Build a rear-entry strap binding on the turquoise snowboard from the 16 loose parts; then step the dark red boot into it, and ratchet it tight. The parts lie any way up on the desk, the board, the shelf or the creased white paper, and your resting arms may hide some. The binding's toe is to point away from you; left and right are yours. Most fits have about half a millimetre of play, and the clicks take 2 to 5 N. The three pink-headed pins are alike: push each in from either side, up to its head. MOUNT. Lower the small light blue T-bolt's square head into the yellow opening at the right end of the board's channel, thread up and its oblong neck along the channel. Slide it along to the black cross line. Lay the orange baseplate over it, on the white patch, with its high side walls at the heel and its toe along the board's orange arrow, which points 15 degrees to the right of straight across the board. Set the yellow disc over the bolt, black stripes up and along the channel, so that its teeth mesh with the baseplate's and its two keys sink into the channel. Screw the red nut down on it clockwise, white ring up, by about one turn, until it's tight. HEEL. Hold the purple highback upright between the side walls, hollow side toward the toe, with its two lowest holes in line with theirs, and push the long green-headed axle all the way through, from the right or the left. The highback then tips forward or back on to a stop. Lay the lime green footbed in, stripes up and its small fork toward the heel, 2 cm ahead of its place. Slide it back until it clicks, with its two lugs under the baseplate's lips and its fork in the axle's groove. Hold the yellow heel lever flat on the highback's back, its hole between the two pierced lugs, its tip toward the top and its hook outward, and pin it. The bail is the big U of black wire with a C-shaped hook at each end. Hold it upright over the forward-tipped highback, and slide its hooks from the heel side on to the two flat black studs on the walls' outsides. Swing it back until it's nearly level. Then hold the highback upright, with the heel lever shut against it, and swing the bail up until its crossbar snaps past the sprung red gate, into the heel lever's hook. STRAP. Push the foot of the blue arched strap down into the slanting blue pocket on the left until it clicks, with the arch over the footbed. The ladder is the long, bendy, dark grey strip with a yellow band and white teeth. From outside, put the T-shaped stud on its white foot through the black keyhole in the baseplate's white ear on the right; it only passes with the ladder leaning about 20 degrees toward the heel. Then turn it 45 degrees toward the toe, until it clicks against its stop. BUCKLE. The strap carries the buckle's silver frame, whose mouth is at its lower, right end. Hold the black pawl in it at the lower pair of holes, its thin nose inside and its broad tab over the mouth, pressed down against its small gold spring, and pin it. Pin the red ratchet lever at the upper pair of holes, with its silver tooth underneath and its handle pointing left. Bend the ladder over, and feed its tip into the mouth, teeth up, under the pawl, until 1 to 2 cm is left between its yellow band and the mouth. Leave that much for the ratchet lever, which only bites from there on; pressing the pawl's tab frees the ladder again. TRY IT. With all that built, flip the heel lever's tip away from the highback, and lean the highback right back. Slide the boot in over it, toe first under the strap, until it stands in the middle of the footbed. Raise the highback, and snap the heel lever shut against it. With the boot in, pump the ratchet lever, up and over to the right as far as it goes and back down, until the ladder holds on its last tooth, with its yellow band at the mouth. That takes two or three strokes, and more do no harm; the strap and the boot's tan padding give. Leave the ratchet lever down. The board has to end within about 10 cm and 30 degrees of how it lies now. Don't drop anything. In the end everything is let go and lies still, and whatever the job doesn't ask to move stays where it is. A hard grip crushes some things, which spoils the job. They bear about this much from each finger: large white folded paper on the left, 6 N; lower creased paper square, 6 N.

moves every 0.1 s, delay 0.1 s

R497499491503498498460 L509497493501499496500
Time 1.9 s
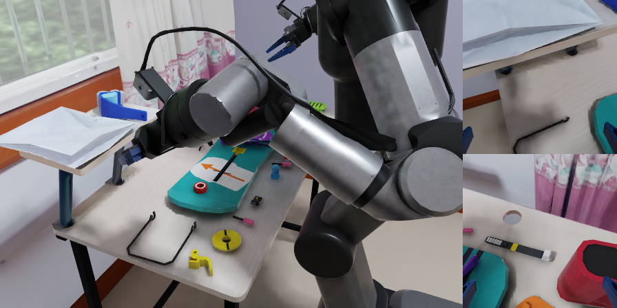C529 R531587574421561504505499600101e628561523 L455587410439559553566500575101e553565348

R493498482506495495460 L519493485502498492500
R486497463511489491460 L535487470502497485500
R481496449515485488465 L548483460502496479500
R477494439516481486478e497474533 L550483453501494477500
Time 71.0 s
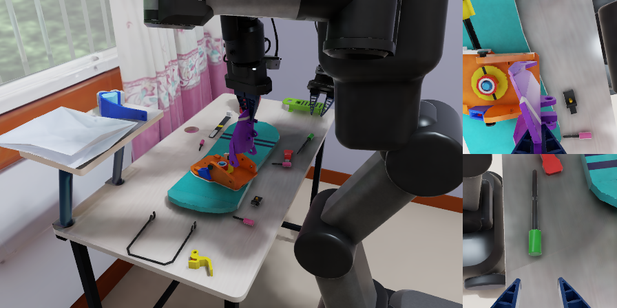C529 R572631550465573442414499550029e614527555 L510598468511599513578500438005e474512404

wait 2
R499507494
R496514488
R491521479
R487526474
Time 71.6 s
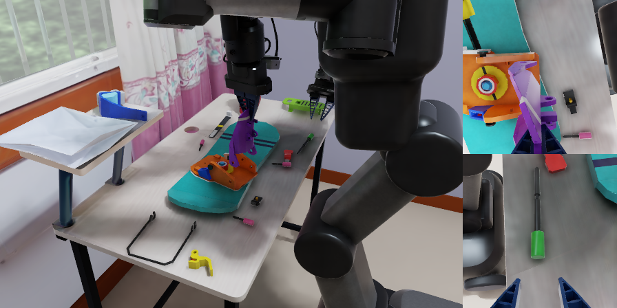C529 R571636547466574442414500550029e614529554 L510598468511599513578500438005e474512405

R488524475
R490519480
R493513488
R495508492
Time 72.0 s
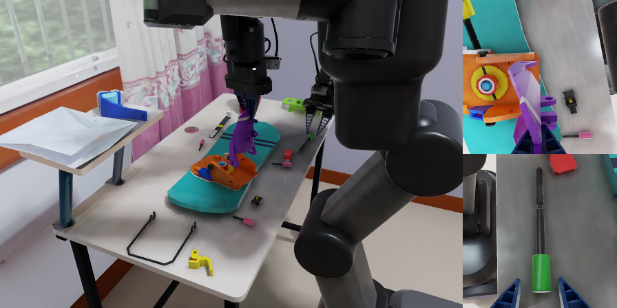C529 R567645539466574442414500550029e613535552 L510598468511599513578500438005e474512405

R497504497500501499471
R499501500500501499471
R499499500500500500486
R500500501500500500487
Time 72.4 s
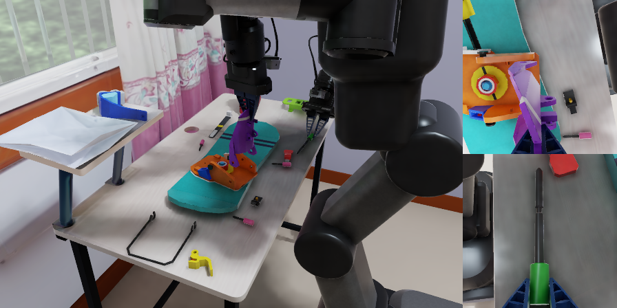C529 R566646537466574442414500551014e613537552 L510598468511599513578500438005e474512405

R500500501500500500487
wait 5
R500495500 L500504500
R500490500 L500509499
R492486492497501497490 L500511499
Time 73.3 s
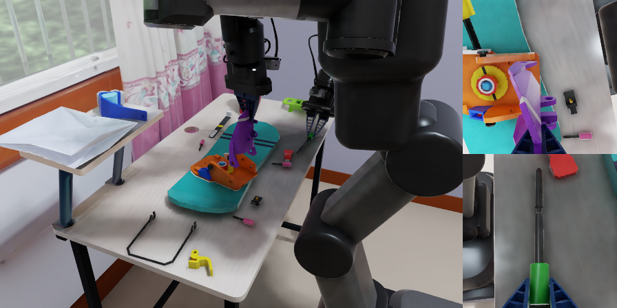C529 R566645537466573441414500551014e612536553 L509598468511599513578500438005e474512404

R484484484495502494490 L501511500
R468488470490503490490 L501507501
R457493460487505485490 L501503500
R448495452486505484490
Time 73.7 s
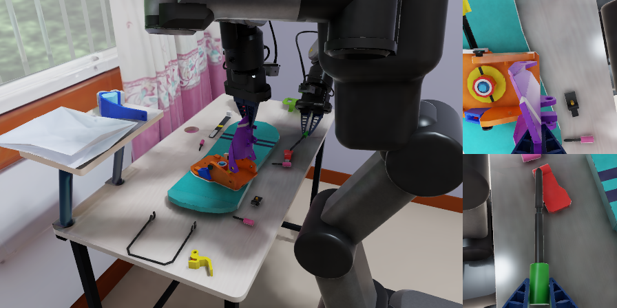C529 R558640528473571435419519555014e608535554 L509602467511599513578500438005e474514405

R447496450486504484490
R454497457489502487490e464529491
R460498464492502490490e469525489
R473498477495502495490
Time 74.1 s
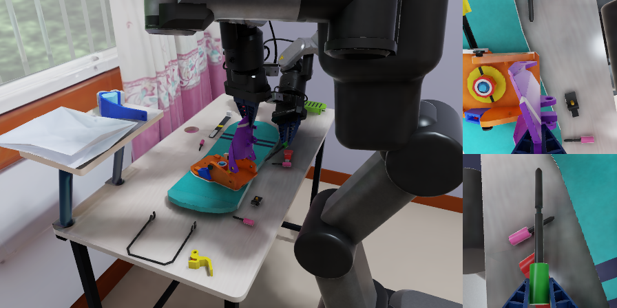C529 R539639510484563424430547554014e593544553 L509602467511599513578500438005e474514405

R486499487
R496501496
R498500498
hold
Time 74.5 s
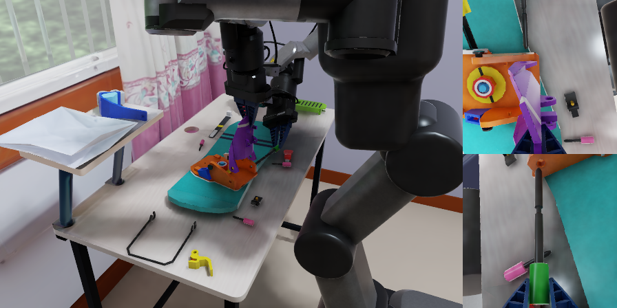C529 R534639505485561422431550553014e588547552 L509602467511599513578500438005e474514404

hold
L499500499502500499497
L498500497504500498497
L496500495504500498497
L497500496504500497497
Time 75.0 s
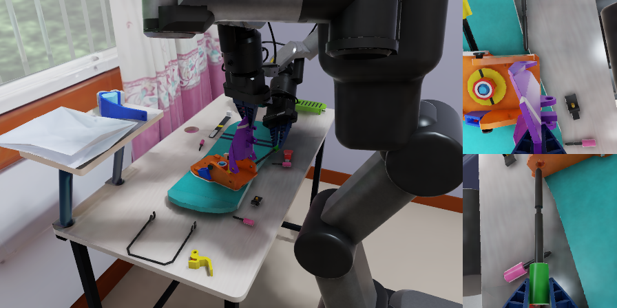C529 R534639505485561422431550553014e588547552 L509602467513598516578500437005e474515401

L497499497504499497497
L498499497502499498497
L499501499
L500503500
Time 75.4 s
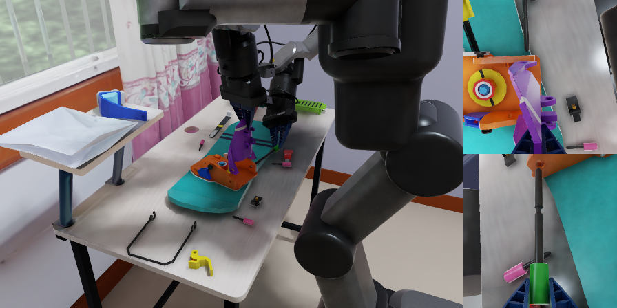C529 R534639505485561422431550553014e588547552 L508603466516597520578500438005e473516396

L500504500
L500504499
L500503499
L500502499
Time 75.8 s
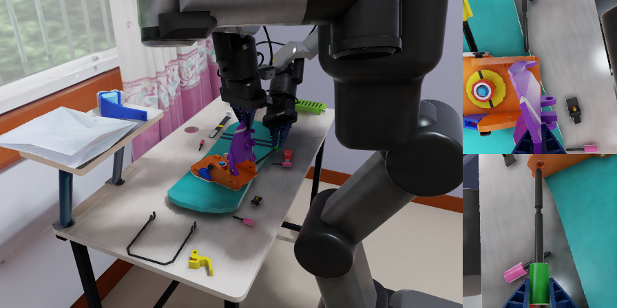C529 R534639505485561422431550553014e588547552 L508604466516597520578500438005e473517396

L499501499
L498501498
L499501500499500501497
L501501501497499502497
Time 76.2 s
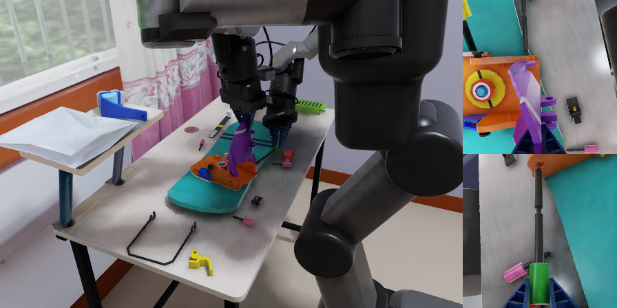C529 R534639505485561422431550553014e588547552 L508604465516597520578500438005e473517396

L502501503497500502497
L502501503497501503497
L502502503497500503497
L502502503497500503497
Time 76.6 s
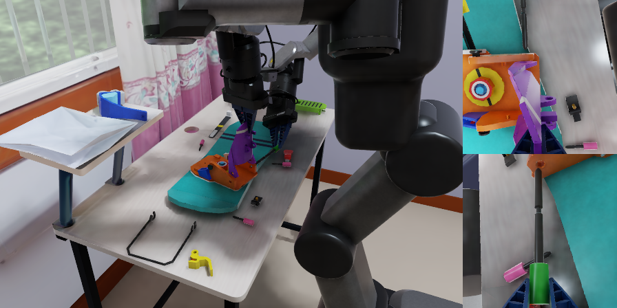C529 R534639505485561422431550553014e588547552 L509605466512598516578500438005e474517401

L500501502
L500501501
L499503501
L500504500
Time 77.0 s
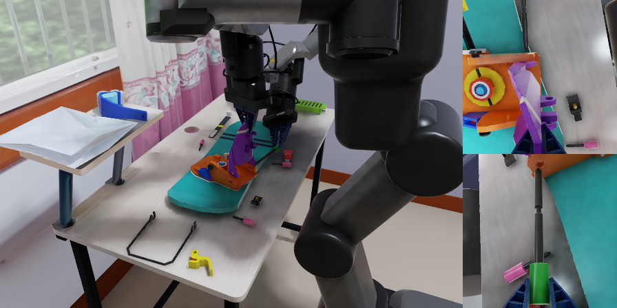C529 R534639505485561422431550553014e588547552 L509606467510598514578501438005e474517404

L500504500
L501505500
L500505500
L500504499
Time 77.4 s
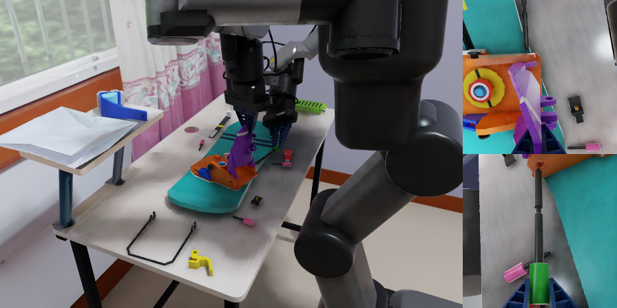C529 R534639505485561422431550553014e588547552 L509608467510598514578501438005e474518404

L500504500
L500505500
L500504500
L500504500
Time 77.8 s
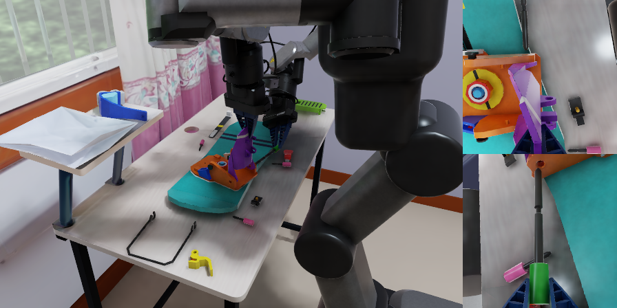C529 R534639505485561422431550553014e588547552 L509610467510598514578501438005e474519405

L500505500
L501505499
L500502499
hold
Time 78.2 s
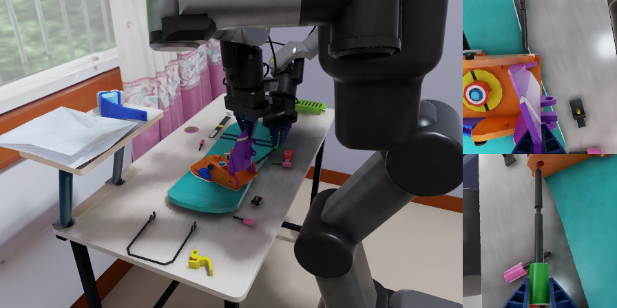C529 R534639505485561422431550553014e588547552 L509611467510598514578501438005e474520405

Le500504498
Le500504498
hold
hold
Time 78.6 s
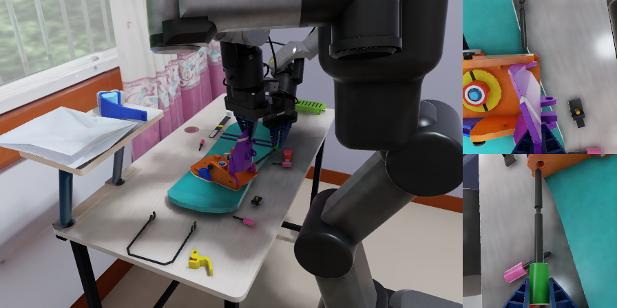C529 R534639505485561422431550553014e588547552 L509611467510598514578501438005e474521404

hold
R499500499
R497500498
R496500498
R496500497
R497501497
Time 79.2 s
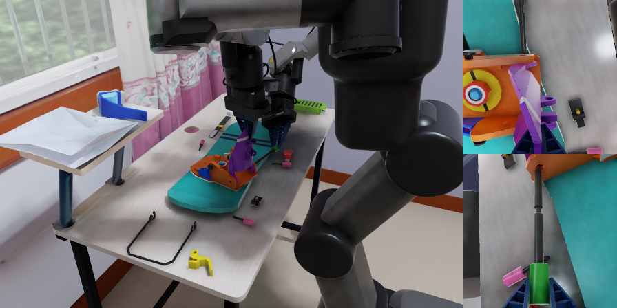C529 R532639504485561422431550553014e588548552 L509611467510598514578501438005e474521404

R497501496
R498500497
R498499497
R498500496
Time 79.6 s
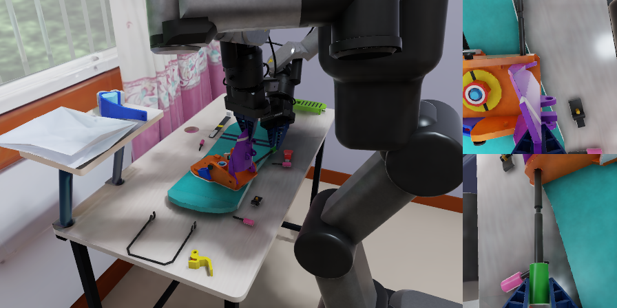C529 R531639503485561422431550553014e587548552 L509611467510598514578501438005e474521404

R497500496
R497499496
R497499496
R497499495
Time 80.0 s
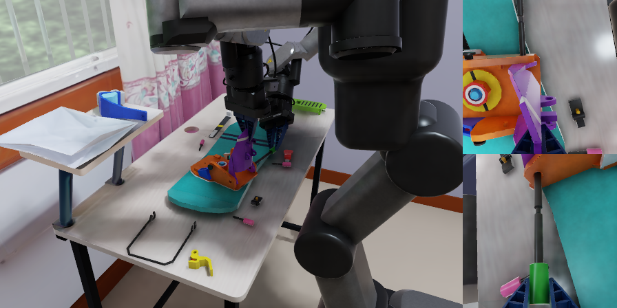C529 R531639502485561422432550553014e587548551 L509611467510598514578501438005e474521404

R497499495
R497500495
R498500496
R497499495
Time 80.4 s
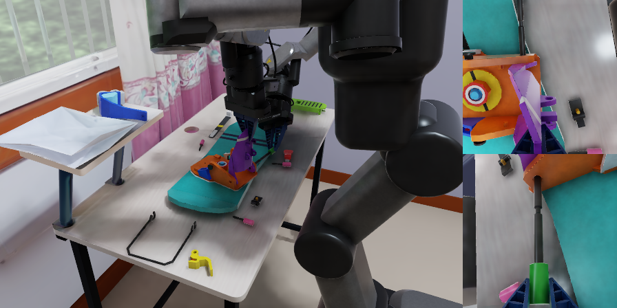C529 R530639501485561422432550553014e586548551 L509611467510598514578501438005e474521404

R496499494
R495499492
R494498491
R500500500500500500490
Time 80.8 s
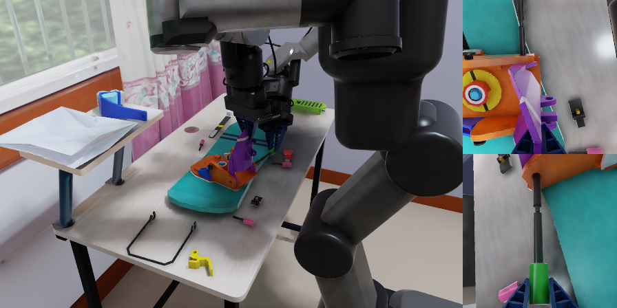C529 R530640501485562423432550553015e586548551 L509611467510598514578501438005e474521404

R500500500
hold
hold
R499498499501500499490
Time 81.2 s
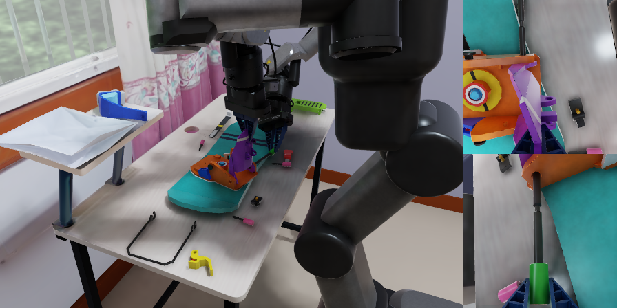C529 R530640501486562423432550553014e586548551 L509611467510598514578501438005e474521404

R499496500502500498490
R499497500
hold
hold
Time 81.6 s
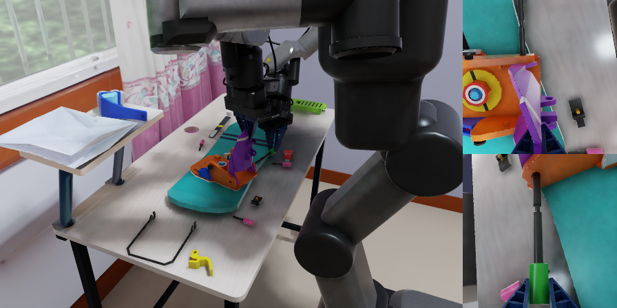C529 R530639501487564424433550554014e585547552 L509611467510598514578501438005e474521404

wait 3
R498500498 L500500500500500500509
R497500497
R496500495 L501500500
R495500494
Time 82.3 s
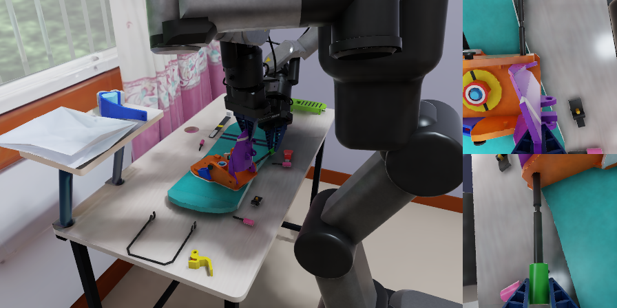C529 R530639501487564424433550554015e585547552 L509611467510598514578501438005e474521404

R494499493
R500500500500500500490 L500500500
R500500500
R502501502
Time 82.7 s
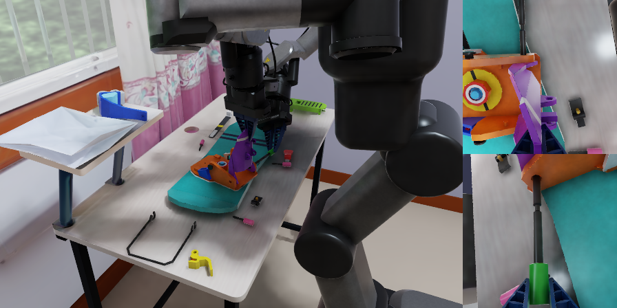C529 R529639500487564424433550554014e585547552 L509611467510599514578501438005e474521404

R502501502
R500501500
R499501498
R498501497
R498501498
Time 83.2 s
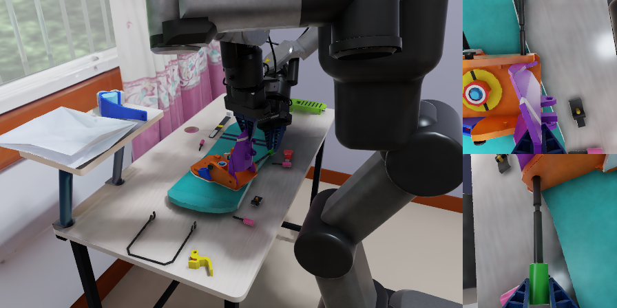C529 R529639500487564424433551554014e585547552 L509611467510598514578501438005e474521404

R498501498
R498501497
R498501496
R497501496
